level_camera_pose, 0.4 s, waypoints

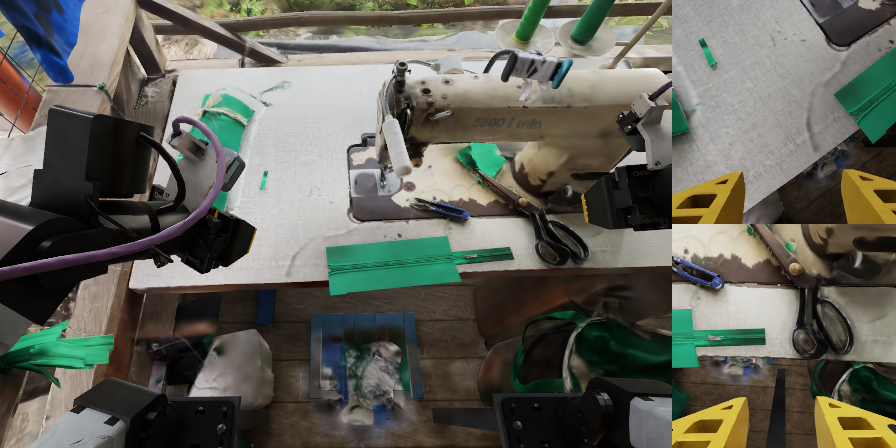R 336 373 219, -4 93 35, 100 1 7, 29. L -141 400 212, 38 79 48, 86 -10 -51, 44. Camera 566, 0 88 47, 100 0 0
R584593305496593535600501507029 L465600303538579548586490449044

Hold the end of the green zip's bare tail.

R582600305498591541600500505010 L477605303553569549576488436029
